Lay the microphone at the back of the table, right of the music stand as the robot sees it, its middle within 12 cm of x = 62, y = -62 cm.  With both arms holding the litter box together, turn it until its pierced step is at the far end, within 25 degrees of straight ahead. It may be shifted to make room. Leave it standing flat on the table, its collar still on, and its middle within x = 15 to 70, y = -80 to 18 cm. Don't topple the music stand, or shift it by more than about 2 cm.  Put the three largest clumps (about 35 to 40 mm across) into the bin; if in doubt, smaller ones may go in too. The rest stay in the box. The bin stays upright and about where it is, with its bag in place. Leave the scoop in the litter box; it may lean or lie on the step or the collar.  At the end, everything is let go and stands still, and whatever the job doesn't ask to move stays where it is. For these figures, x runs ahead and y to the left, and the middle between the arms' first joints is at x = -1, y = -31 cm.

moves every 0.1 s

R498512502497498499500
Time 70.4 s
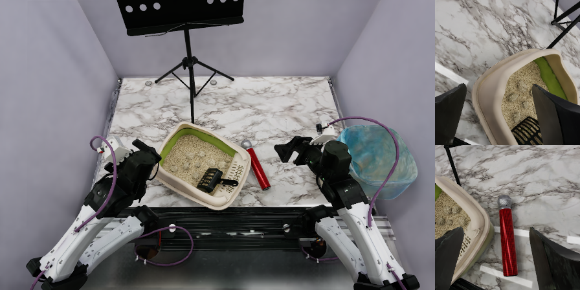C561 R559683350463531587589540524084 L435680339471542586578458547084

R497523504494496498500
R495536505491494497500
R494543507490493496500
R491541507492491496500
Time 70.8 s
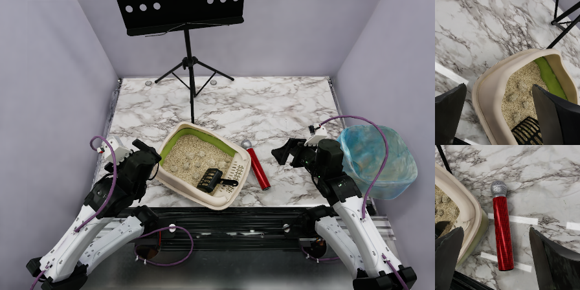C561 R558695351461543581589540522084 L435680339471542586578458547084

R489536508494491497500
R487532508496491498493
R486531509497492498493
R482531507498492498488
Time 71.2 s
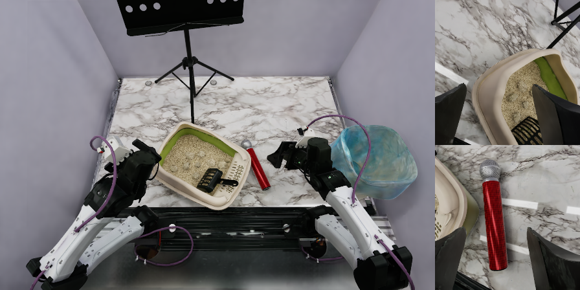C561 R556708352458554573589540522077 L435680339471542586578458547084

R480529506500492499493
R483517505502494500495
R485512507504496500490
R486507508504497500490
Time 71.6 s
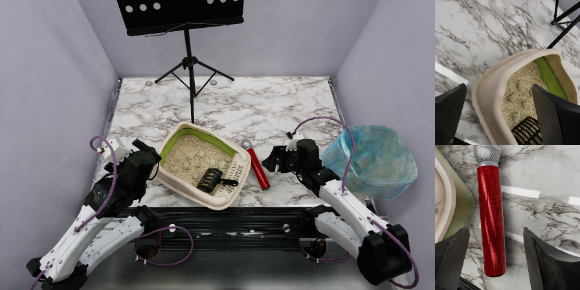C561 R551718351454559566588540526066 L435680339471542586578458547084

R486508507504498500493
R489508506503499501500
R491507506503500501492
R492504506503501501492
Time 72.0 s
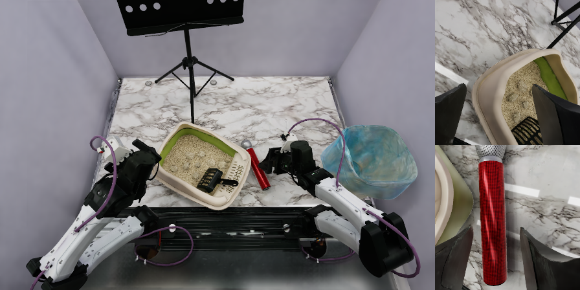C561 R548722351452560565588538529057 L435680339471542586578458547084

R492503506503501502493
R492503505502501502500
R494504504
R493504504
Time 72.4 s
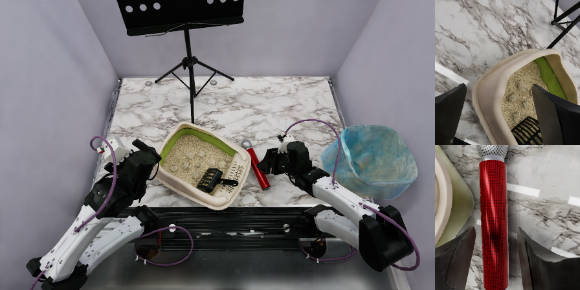C561 R546724351452560564587538530054 L435680339471542586578458547084

R494503504
R495501504
R497498504
R498496504
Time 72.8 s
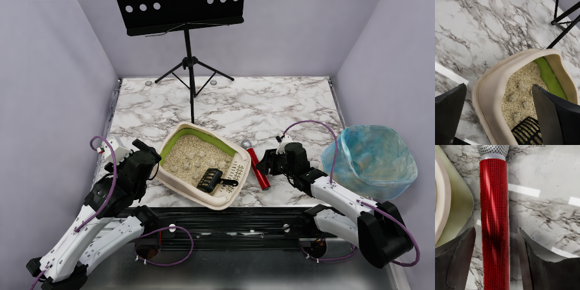C561 R545725352452560564587538530054 L435680339471542586578458547084

R498497504
R499497503
R499497503
R499498502
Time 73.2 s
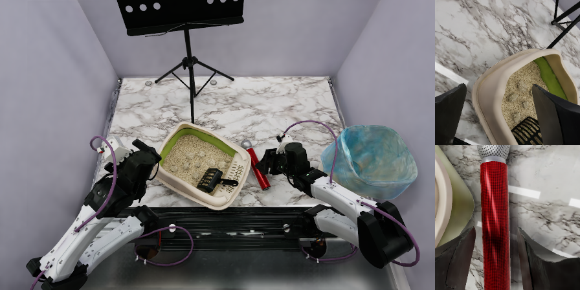C561 R544725352452559565587539529054 L435680339471542586578458547084

R499498502
hold
hold
hold
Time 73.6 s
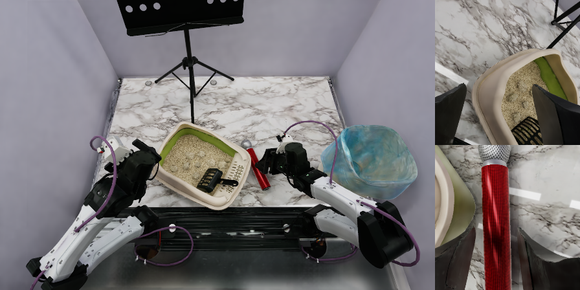C561 R544724353452558566587539529054 L435680339471542586578458547084

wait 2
R495509499499498499500
R490517498
R487524497
R487525497
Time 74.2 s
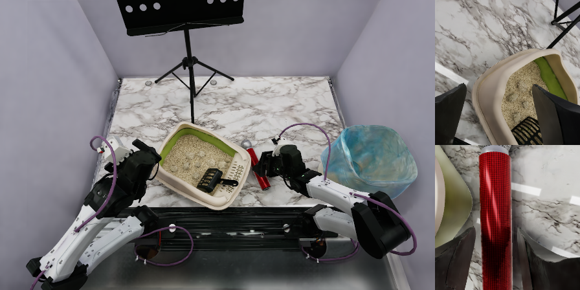C561 R542731350451561562587538530054 L435680339471542586578458547084

R491515501
R493506506504501502500
R497502505503501502460
R500502502501501501460
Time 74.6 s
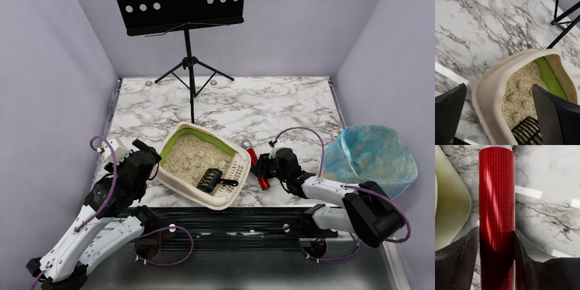C561 R539733351451559564587539531041 L435680339471542586578458547084

R501502500500501500460
R501502500500500500462
R501502500500500500462
R501502500500500500462
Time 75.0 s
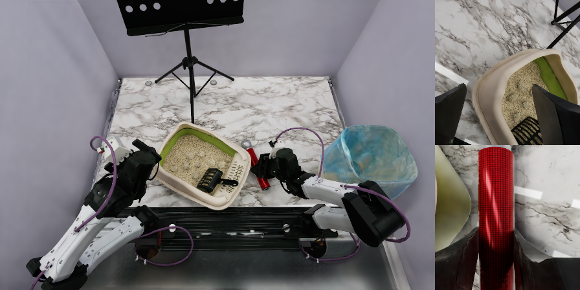C561 R539733351450558565587539531040 L435680339471542586578458547084

R507488504500502500490
R513474508500503499490
R519464518500507499490
R522456530501510500490
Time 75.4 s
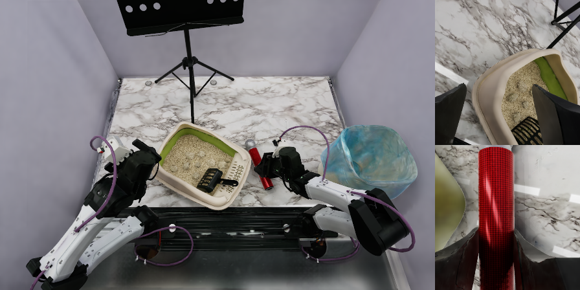C561 R544731352455561565589539525040 L435680339471542586578458547084

R518457542503512501490
R516463546504513501490
R514470547504514501490
R515475549504516501490
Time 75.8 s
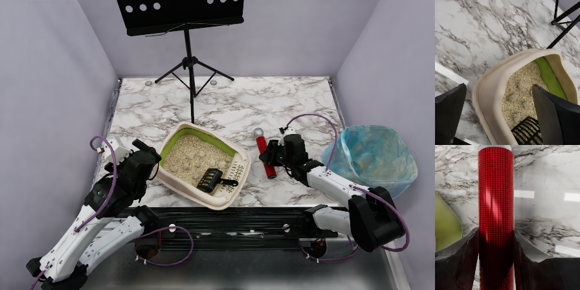C561 R549726362465563569592537513040 L435680339471542586578458547084

R516473552505518501490
R516469556507519502490
R516466559508520502490
R516466559508520503490
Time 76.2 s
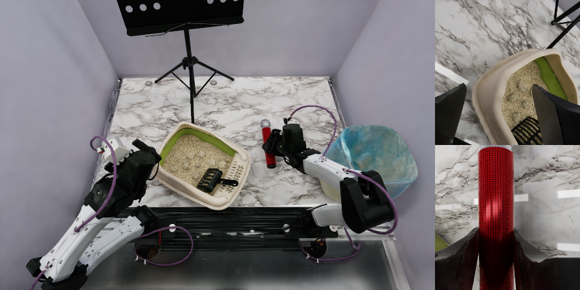C561 R554725374478565573593535497040 L435680339471542586578458547084

R517467560508521502490
R517469559508522502490
R517470559508522502490
R517472558508523502490
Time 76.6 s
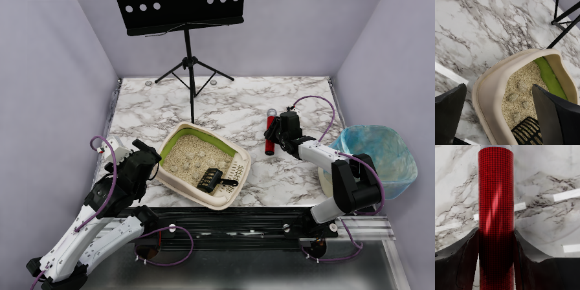C561 R557723388491564576592535481040 L435680339471542586578458547084

R517473558508523502490
R517473559508524501490
R516473559508524501490
R516474558507524501490
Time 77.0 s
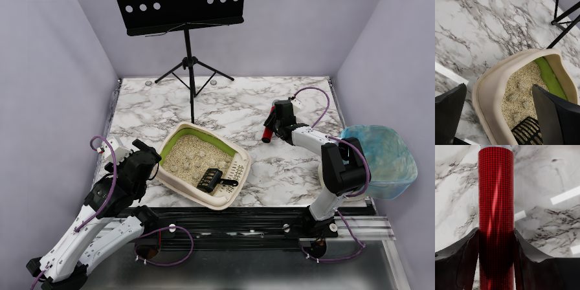C561 R560723403506564577587534465040 L435680339471542586578458547084

R516475557507525501490
R516476555507525500490
R516478554506526500490
R516479552506526499490
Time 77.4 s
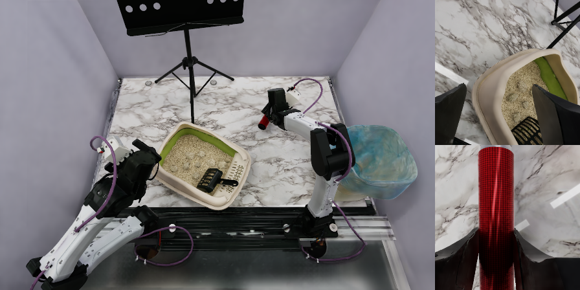C561 R562723418522563575579534448040 L435680339471542586578458547084

R515481551506525499490
R515482549505525499490
R515491543505523499490
R515497536504520499490
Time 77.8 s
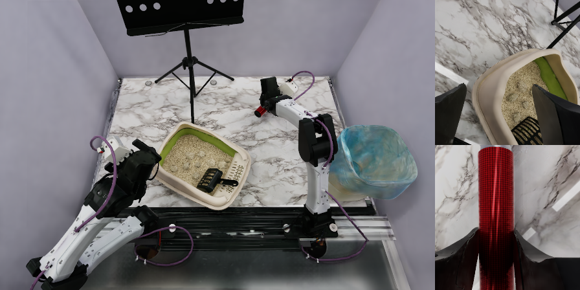C561 R563725433536561570567535435040 L435680339471542586578458547084

R514496523504516498490
R514498515503512498490
R513495512504509498490
R512491513506507498490
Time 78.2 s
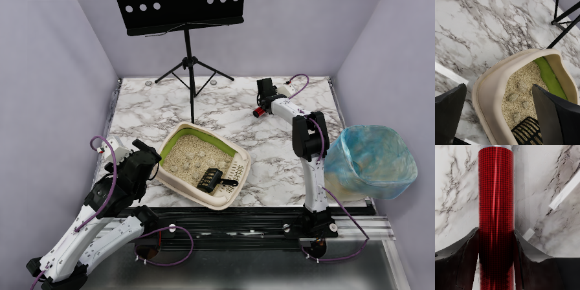C561 R564732436541563566563533429040 L435680339471542586578458547084

R511486513507506498490
R510490511506506499490
R509492510505505499490
R509493509505505499490
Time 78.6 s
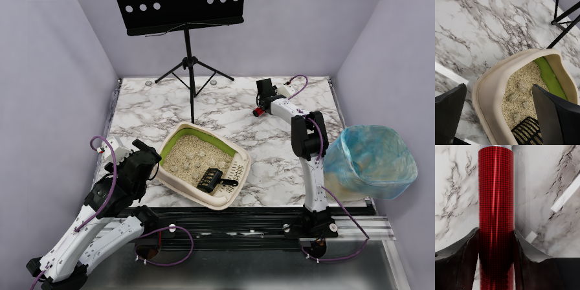C561 R565733437543561566561534429040 L435680339471542586578458547084

R508495508504504499490
R508497506503504499490
R508497505503503499490
R508500504502503499490
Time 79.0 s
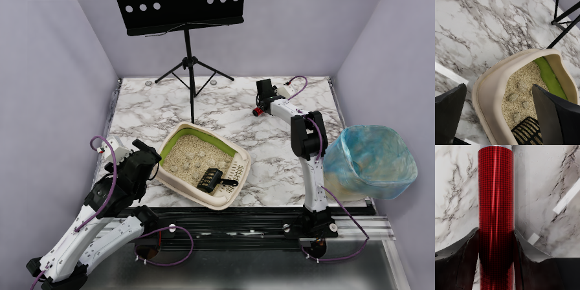C561 R565733438543560567561536429040 L435680339471542586578458547084

R508502504502503499490
R508502503501503499515
R509502502501503498515
R509502500500503498514
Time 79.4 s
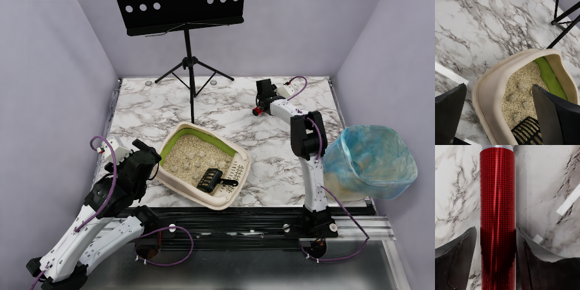C561 R564733439543558569560538430052 L435680339471542586578458547084

R509503499499503498500
R510504497498503498500
R510504497498503498500
R509503497498502498500
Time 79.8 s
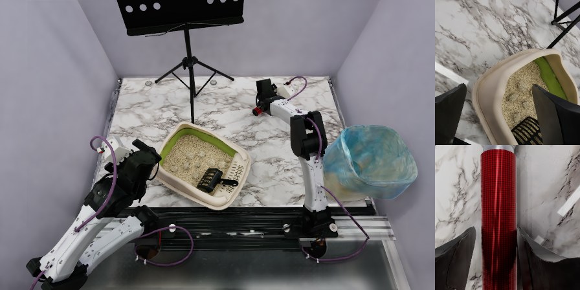C561 R565733440544558569560538430053 L435680339471542586578458547084

R508503497498502498500
R507503497498501498500
R504503497
R502503497
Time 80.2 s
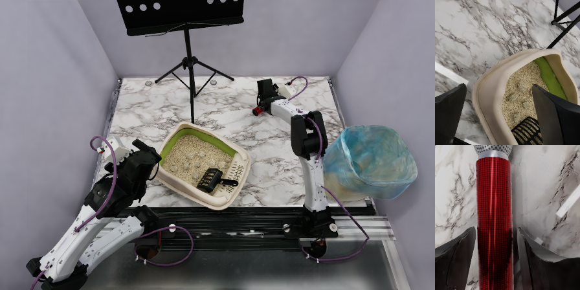C561 R566733440546557568559538429053 L435680339471542586578458547084

R500503497
R500503498
R500503498
R500503498
R500503498
R500503498
R500502498
R500502498
R500502498
R500502498
R500502498
R500502498
R500502498
R500502498
R500502498
R500502498
R500502498
R500502498
R500502498
R500502498
R500502498
R499489493 L504500503500504502500
R499477487 L507501507500508504500
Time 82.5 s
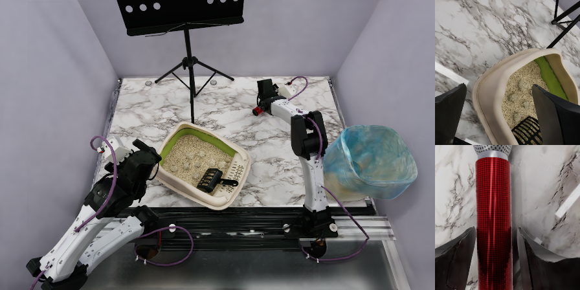C561 R567733439546558568559537428053 L435680340472542586579459546084

R496464480499499500500 L511501511501513507493
R493451477501497501500 L514500514502516508493
R489441480504496502500 L517497515503518507495
R483433483508492503500 L520494517504520508495
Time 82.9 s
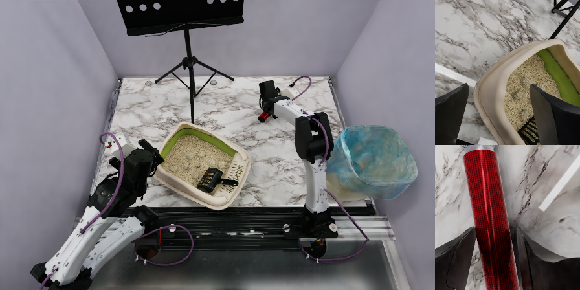C561 R569731428547564561561526425053 L437683342478543588587467537077

R474428485510487504500 L523494519504522509500
R473435492512487505500 L520494516504520507500
R469440492512484506500 L522494518504521508500
R467445490512481507500 L523494520504523509500
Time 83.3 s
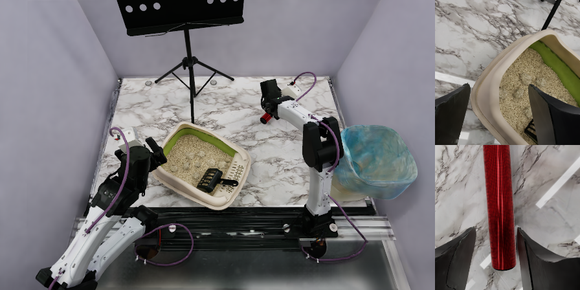C561 R566722419540566564569523432053 L441683346490541590594474522074

R465449485511477507500 L526495522504526511493
R460445486513474508500 L527496523505528512493
R457440489516473509500 L528495522505530512492
R456440490516472509500 L529494522506530512500
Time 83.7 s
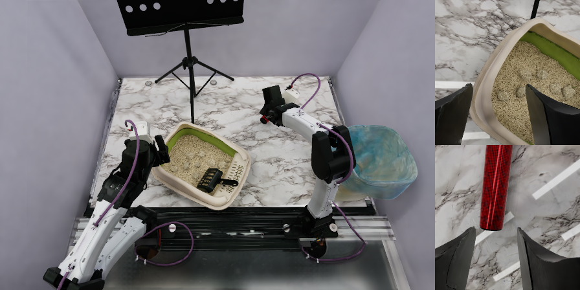C561 R560718407525570567582521447053 L446686351505543590599486502066

R455442490516472509500 L528493521507530512495
R455444489515472509500 L528493521507531511500
R455445488514472509500 L527493520507530511500
R455446486514472510500 L526492520508530511500
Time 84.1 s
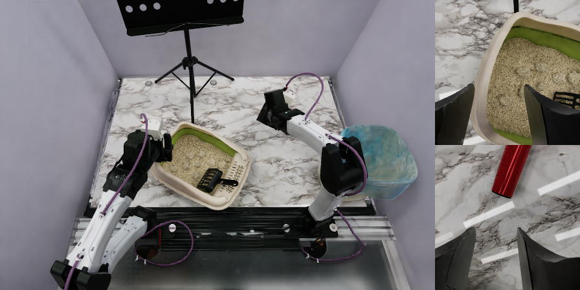C561 R552713398506571570592524468053 L452689356521547586597497478063

R456446484513472510500 L527490519508531511500
R457448480512472509500 L527487519509531511500
R458450479511472509500 L525484520510530510494
R458452477510471508500 L526478520512531509494
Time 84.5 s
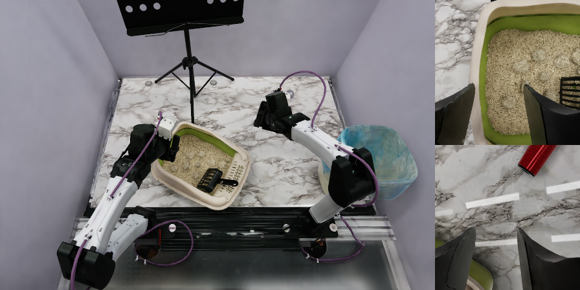C561 R544707389487571569596527491053 L457695359536555576588507453060

R459453475510471508500 L525473521514531509494
R459454473509471508500 L524473522514530509500
R459455472509471509500 L524475521513530509500
R459455472509471509500 L523478520512530509500
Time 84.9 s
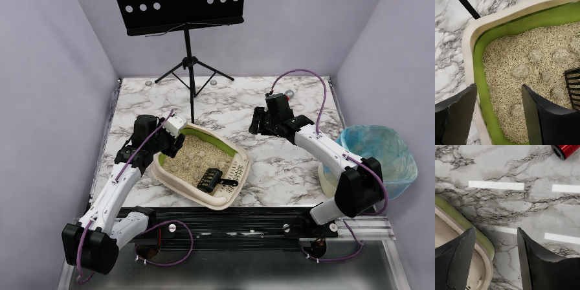C561 R537703379470573562595528514053 L462695364549557566572516433057

R459455471508472509500 L522480519511530509500
R459455470508472509500 L521483517509530509500
R459453471508472510500 L521486514508530510500
R458450472509473511500 L520488512507530510500
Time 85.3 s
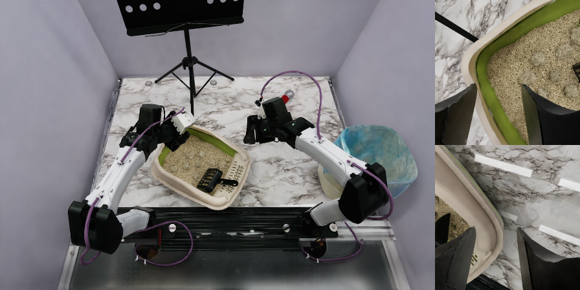C561 R530701367456576548589530534053 L467696369557561554551525418057

R457447474510474512500 L519489511507530510500
R455446474511474512500 L520491510506530510500
R454448473511476513500 L520492509505530510500
R454450473510477513500 L520493508505530510500
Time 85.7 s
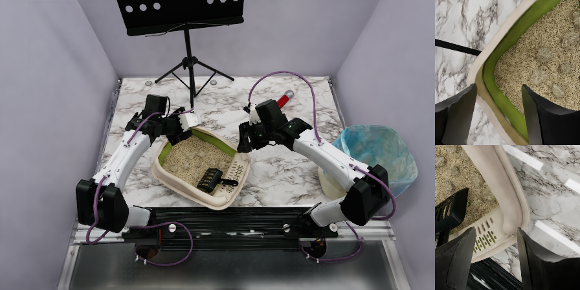C561 R522698356446577535579532553053 L469697374561568541527531409057

R454453473510479513500 L521494506504530510500
R454454474509480513500 L522494505504531509500
R453456475509482514500 L521495504503530509500
R452459476509483514500 L521496504502530509500
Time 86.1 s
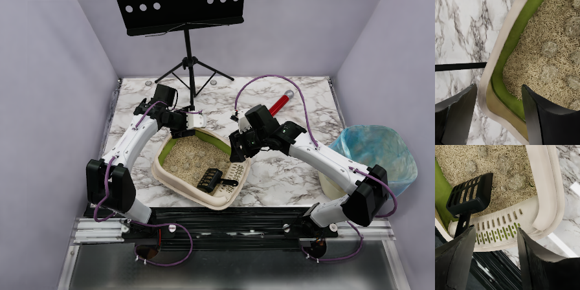C561 R513696345440576524568533566053 L473699378560575527500534406057

R451463476508485514500 L520496502502529509500
R449465477507486514500 L520496502501529509500
R448468478507488514500 L516496499501524507500
R447470479506490514500 L513495498501520506500
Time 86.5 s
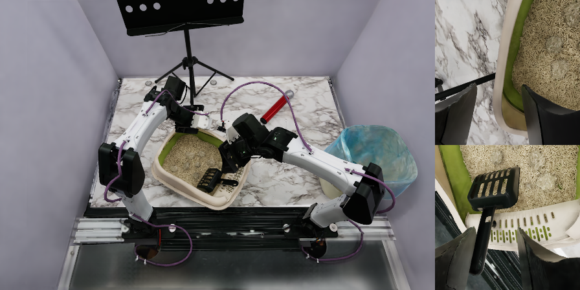C561 R505696335438577514558533575053 L478701381557581513474533409057

R446470479506491514500 L508494494501514503500
R444468482506493515500 L506492494501509501500
R441467484506494517500 L505490495501506500500
R441467485505495517500 L505490497501504499500
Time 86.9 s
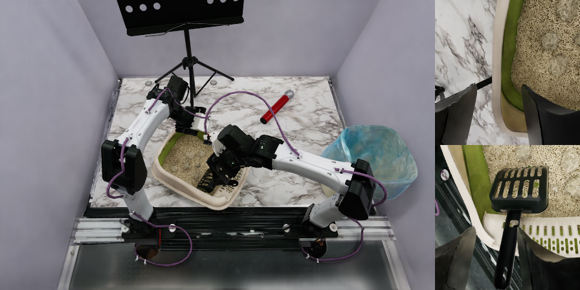C561 R497699325438578507549532581053 L478702380555583508466531411057

R450466492505497518500 L505490498501503499500
R450468496505498518500 L506490498
R452469500505499518500 L506491498
R451471499505499518500 L504494498
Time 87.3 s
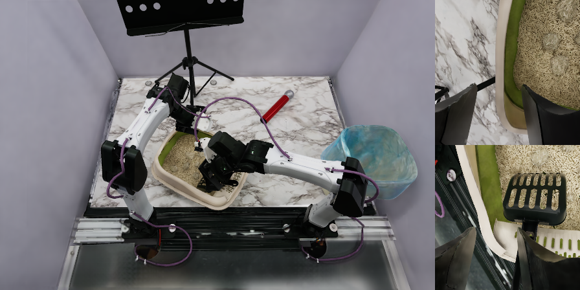C561 R491701322438579504546532583053 L479700380556583508465533412057

R453470499504500518500 L502497498
R457469502504501518500
R458468506504502519500
R459468507504501519500
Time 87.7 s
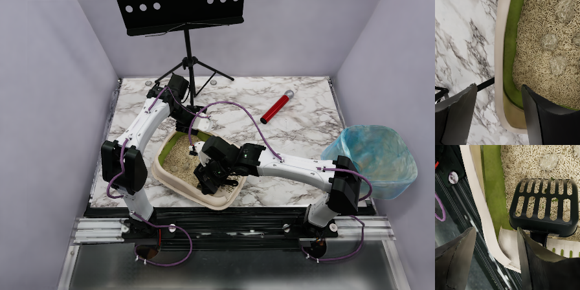C561 R487704320438579503545532583053 L479700379555583508464532412057

R459469506504501519500
R460469505504501518500
R461469504504501518500
R462470504504501518500
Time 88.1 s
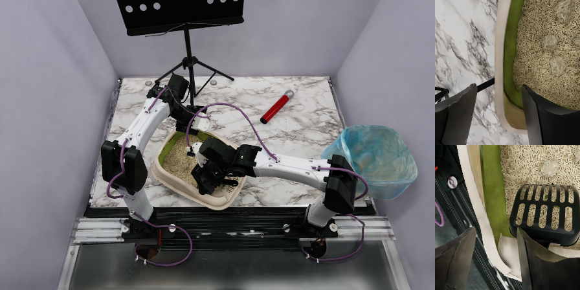C561 R485705321438578504545532584053 L479699379556583507464532412057

R463468505503501518500
R466467505503501517500
R468466504503501517500
R469465504503501517500
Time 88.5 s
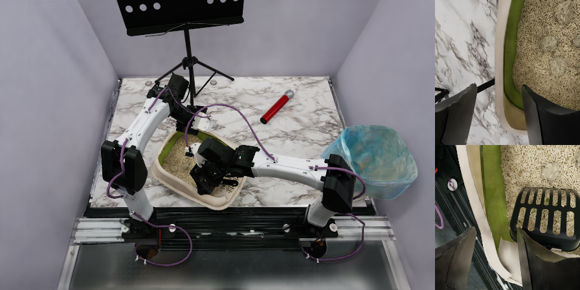C561 R484706321437578504544532584053 L479699379556582507464532412057

R469464504503501517500
R469464504503501517500
R470466504504501516500
R475471504503501514500
